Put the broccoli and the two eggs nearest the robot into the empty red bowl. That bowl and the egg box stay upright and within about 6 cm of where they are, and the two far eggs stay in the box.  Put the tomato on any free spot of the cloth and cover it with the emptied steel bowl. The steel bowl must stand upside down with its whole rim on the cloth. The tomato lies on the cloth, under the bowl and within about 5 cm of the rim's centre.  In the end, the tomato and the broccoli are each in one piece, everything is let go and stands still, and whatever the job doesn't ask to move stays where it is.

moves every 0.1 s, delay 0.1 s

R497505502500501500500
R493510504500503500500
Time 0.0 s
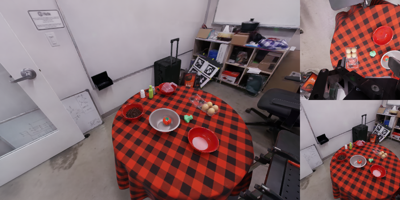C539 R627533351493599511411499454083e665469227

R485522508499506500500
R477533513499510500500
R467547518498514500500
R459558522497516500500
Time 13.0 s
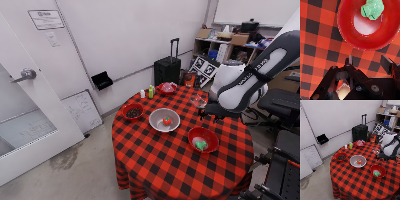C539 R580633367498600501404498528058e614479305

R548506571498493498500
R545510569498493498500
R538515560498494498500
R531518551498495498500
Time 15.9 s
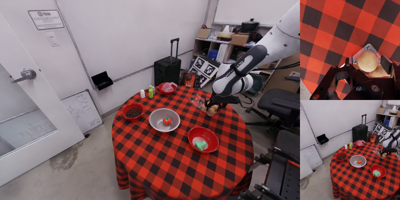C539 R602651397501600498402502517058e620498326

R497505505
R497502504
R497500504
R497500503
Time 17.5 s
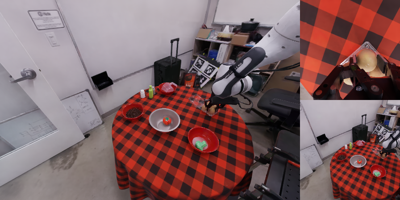C539 R601650399500600501402500518043e621497325

R502443490
R502434488
R503447487
R503463486497500499490
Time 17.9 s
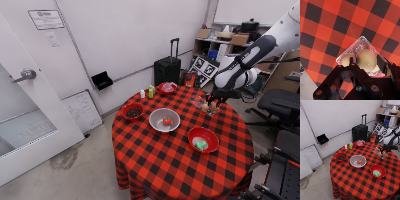C539 R600638400499600502402499518043e622491321

R504480485497500499490
R504491486497500499490
R504495488497500499490
R503495490
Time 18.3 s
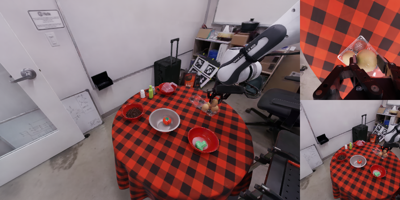C539 R600633399499600502402499518043e623486317

R503494493
R502493496
R501494497
R500497499
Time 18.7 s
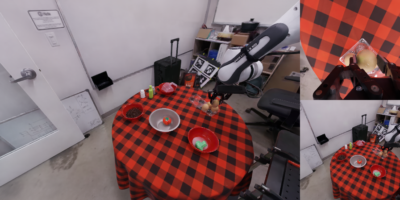C539 R601631397500600500402500518043e623485317

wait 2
R500502501
R499502501
R499502501
R499502501
R499502501
R499502501
R500502501
R500502501
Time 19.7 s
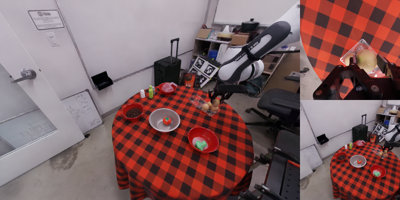C539 R601631396500600499402500518043e623484316

R495502497500498500490
R490502492
R479502480500494500490
R470501470501492500490
R456499456501488500490
R447496445502486501490
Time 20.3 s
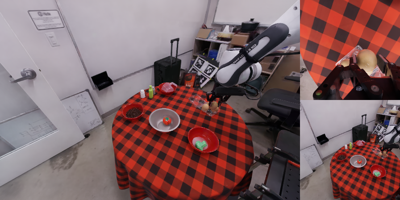C539 R594633389500600498401501512043e620484314

R441493436502484501490
R440491432502484500490
R441490431502483500490
R441490432503483500490
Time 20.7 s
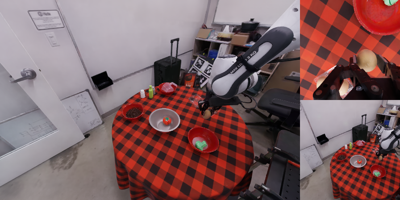C539 R575633370500600497400500496043e613481307

R449501440503485500490
R457512448503487500490
R476528467502491500490
R489542484502494500490
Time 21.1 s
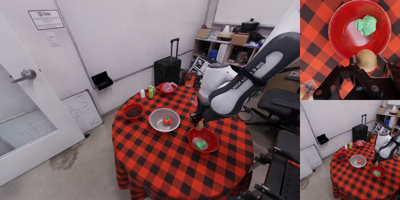C539 R560635351500600498402500482043e607481302

R499544498502497500490
R502542504
R500534507
R497526508
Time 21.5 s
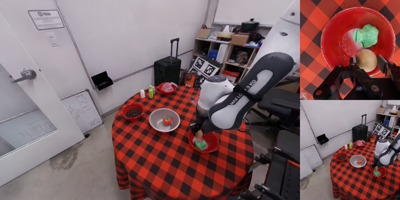C539 R561647348501600498402501480043e602486305

R495517508
R495512507
R495507507
R495504506
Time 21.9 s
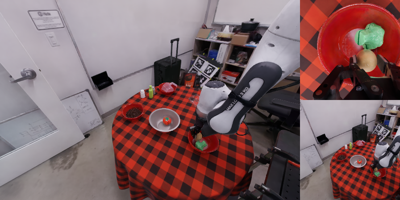C539 R562651349501600498402501480043e600489308

R495503506502499501515
R495503506502499501515
R495503506502499501515
R495503506502499501509
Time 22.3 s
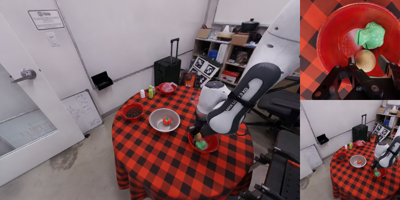C539 R561651349501600498402500480057e600490308

R496504505
R498503503
R499502502
hold
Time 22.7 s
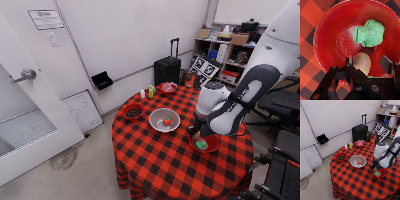C539 R560652350500600500402500479058e599491308

hold
hold
hold
hold
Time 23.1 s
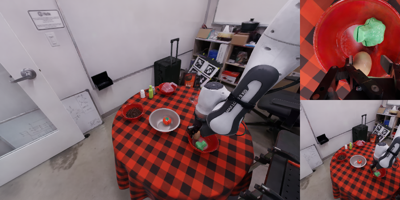C539 R560652350500600500402500480058e600491309

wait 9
R501492499
R501486499
R502469500
R503454500
R519446512499496499500
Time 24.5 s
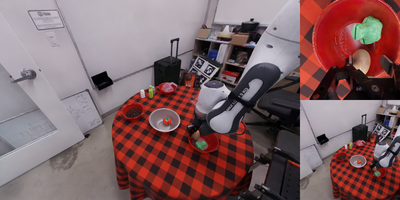C539 R559648352499600501402499480058e602488308

R534443525499493499500
R553457541499488499500
R566473552499486499500
R571488557498484499500
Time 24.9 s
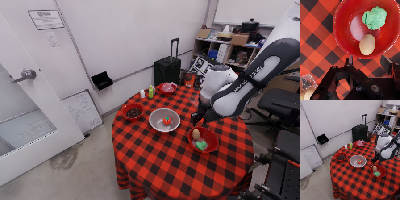C539 R569635364499600501404499473058e612481307

R568497559498483499500
R562500561498482499500
R557503564498482499500
R553508563498483499500
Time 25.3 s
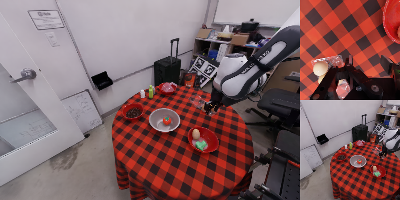C539 R589633380500600501408500462058e622481312

R551514563498483500500
R542518555498485500500
R535521548498487500500
R522520535498490500500
